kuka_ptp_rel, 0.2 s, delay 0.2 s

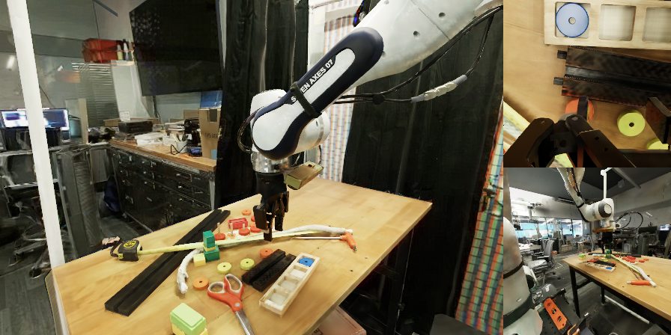R joints 3 5 0 -126 -1 130 -9, 531 27 97, -4 -2 -100, -22 98 -1, 50. Camera 133 473 423, 70 -66 -25, -69 -72 -3

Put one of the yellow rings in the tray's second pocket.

PTP_REL {A1 0.17, A2 1.67, A3 0.15, A4 0.46, A5 -0.07, A6 1.48, A7 0.15}
GRIP(50.0)
